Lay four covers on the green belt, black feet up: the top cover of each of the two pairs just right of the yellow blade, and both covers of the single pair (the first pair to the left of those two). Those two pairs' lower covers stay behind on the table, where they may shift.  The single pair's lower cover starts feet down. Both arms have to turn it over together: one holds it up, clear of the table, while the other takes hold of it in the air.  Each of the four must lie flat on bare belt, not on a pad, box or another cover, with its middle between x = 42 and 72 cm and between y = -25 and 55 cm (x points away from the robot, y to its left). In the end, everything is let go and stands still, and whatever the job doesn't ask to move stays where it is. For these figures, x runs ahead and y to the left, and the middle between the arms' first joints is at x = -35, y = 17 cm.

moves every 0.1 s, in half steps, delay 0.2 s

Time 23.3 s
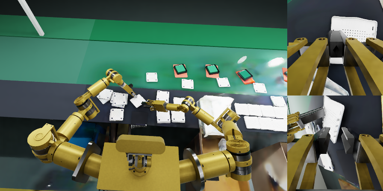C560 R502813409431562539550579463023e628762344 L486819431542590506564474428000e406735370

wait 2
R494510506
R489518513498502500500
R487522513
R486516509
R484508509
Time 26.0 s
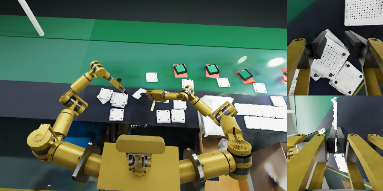C560 R498794422431561540548579462003e622753353 L465798428542591505565474428036e384733374

R502498502514492491498e502490506
R506496506527482483498e506480510
R510492510541474474498e513470515
R517492511549468466498e515460519
R521488513556462459498e517452521
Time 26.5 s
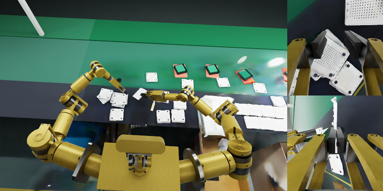C560 R499795422433562542559578479002e623750355 L465798428542591505565474428036e384733374

R527484519564456453499e523444523
R533484521568454449499e525440521
R539482522572452447499e529436519
R543482520570450445499e531434517
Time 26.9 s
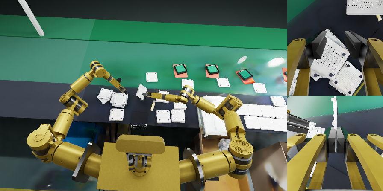C560 R504794424440562550579553530002e627740359 L465798428542591505565474428036e384733374

R549482522567450441499e531430513
R553480522563454441499e531432511
R555480520560456445499e530434505
R553482516556458447499e530438501
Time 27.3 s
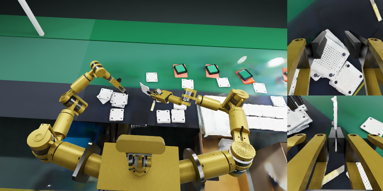C560 R513791428445559559568491573002e633727362 L465798428542591505565474428036e384733374

R555486516550462450499e528442499
R547488512540468458499e524452497
R542490510532476465499e520460497
R532492507523482475499e514470497
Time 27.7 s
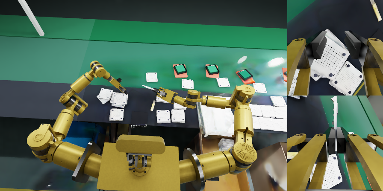C560 R524789431447555565531441575002e639715362 L465798428542591505565474428036e384733374

R516494503513488485499e510482498
R508496504506496494499e504492500
hold
hold
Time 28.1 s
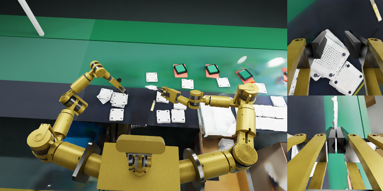C560 R530788433448554567512427568002e641710362 L465798428542591505565474428036e384733374

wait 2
L500502506506504504500e502502500
L503508524520512507500e502506498
L512508544539522512500e500516494
L524504553553534516500e500522492
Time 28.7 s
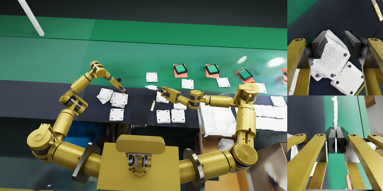C560 R530787433448553567512427567002e642710362 L465798430541591509564478426036e385733374

L550490548563546517500e500526490
L575474531569554517500e499530488
L604456499571560513500e499532486
L621446465566562509500e497532484
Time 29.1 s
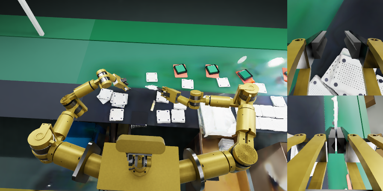C560 R530787433448553567512427567002e642710362 L474795441537585536540520411036e385737372

L625444434560560505500e499530486
L614446417550554502500e499526486
L588458418536542500500e500520490
L550476446520524499500e500510494
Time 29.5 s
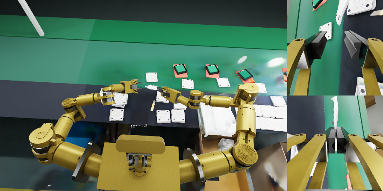C560 R530787433448553567512427567002e642710362 L499782433554565554499564423036e385743369

L519492477508510500500e500504498
L502502496
hold
hold
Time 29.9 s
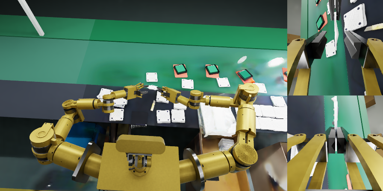C560 R530787433448553567512427567002e642710362 L509777424563557553488574434036e385745368

hold
L517514513e514500499
L544540538e540502498
L548546542e546504498
L525524519e526502499
L506506502
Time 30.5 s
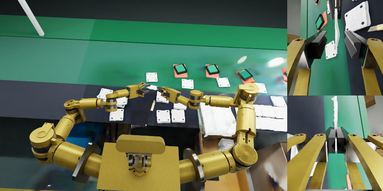C560 R530787433448553567512427567002e642710362 L513782429563557553488574434036e388745368

hold
hold
hold
L500500500500500500464
L500500500500500500464
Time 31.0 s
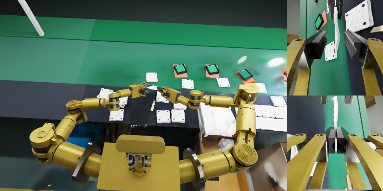C560 R530787433448553567512427567002e642710362 L515784431562557553488574434036e391746368

L500500500500500500477
hold
hold
hold
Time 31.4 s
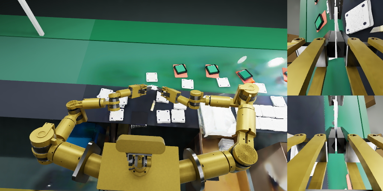C560 R530787433448553567511427567002e642710362 L515784431562557553488574434002e391746368

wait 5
R500500500500500500523
R500500500500500500523
R500500500500500500517
hold
hold
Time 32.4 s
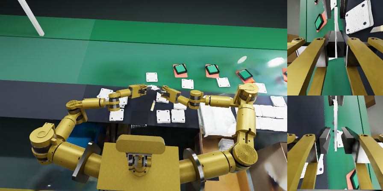C560 R530787433448553567511427567023e642709362 L515784431562557553488574434002e391746368

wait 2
R519480475
R536456452
R550438446
R551430442
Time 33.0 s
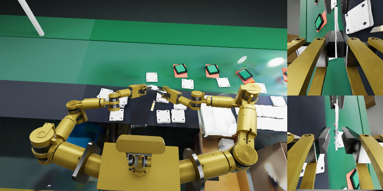C560 R531785428448553566511427567023e644707360 L515784431562557553488574434002e391746368

R552430444
R550432448
R529458473
R510484498e506482494
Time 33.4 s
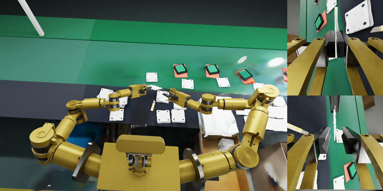C560 R541772415448554566511427568023e655699354 L515784431562557553488574434002e391746368

Re496490502
hold
hold
hold
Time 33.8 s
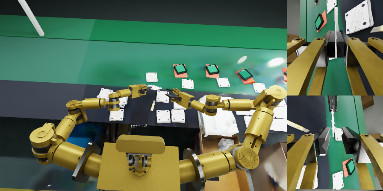C560 R545769414448554567511427567023e658695351 L515784431562557553488574434002e391746368

L496506510500496502499e504502500
L486524537502490504499e508502498
L473544567506484506499e510504498
L456560594510480510498e514506495
L441568611515478513498e518508493
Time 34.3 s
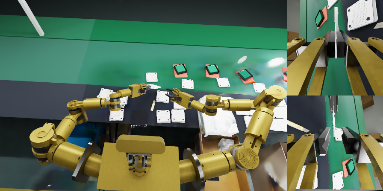C560 R545769414448554567511427567023e658695351 L513787436559558557490575434003e392746367

L427568617519478517498e522508493
L421562610521480519498e522508493
L420550602521482519498e522508493
L424540589521486519498e522508491
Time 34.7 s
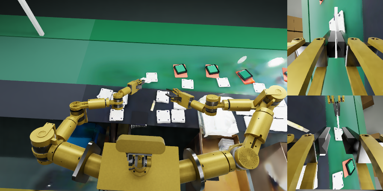C560 R545769414448554567511427567023e658695351 L500800460543555572493581442002e396747366

L435526573519490517498e518508493
L448520550513494513498e512506493
L471510527508496508498e506504496
L488504511e504502498
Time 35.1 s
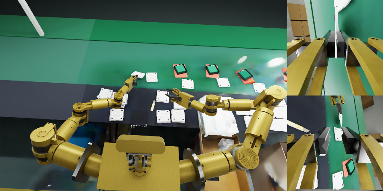C560 R545769414448554567511427567023e658695351 L486808478529548583487588454002e400749365

hold
hold
hold
hold
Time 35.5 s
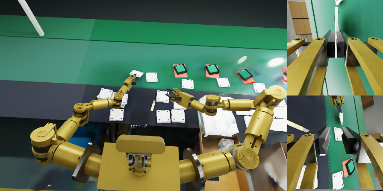C560 R545769414448553567511427567023e658695351 L483808480527546584486589456002e401749364

L498512502
L498524502
L498530500498500500498
L500528498
L500516502494500502518
L502508504488500505518
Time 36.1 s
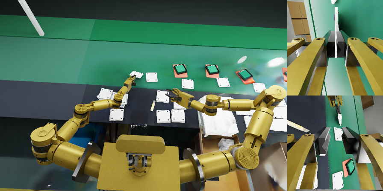C560 R545769414448553567511427567023e658695351 L483813480527547584486588455002e402750363

L502510500484500503514
L502514496482500503500
L500514492482500505500
L499508488482500505500
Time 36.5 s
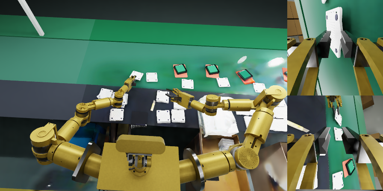C560 R545769414448553567511427567023e658695351 L482818480525556579483583446019e405748364

L497500482488500503500
L495492480
L495498482
L491486480
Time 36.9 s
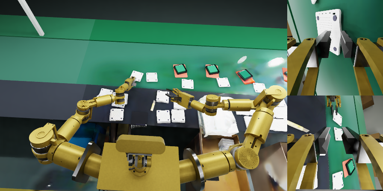C560 R545769414448553567511427567023e658695351 L482820476524565572480576439019e407743366

L491472472
L486444465500500500481
L484422457500500500481
L482412453502500498491
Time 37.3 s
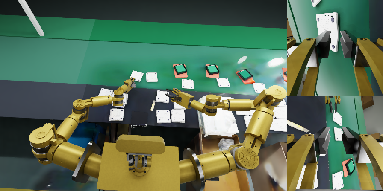C560 R545769414448553567511427567023e658695351 L481816470524565572479576438014e400743368

L482416451
L489450470
L498482494
hold
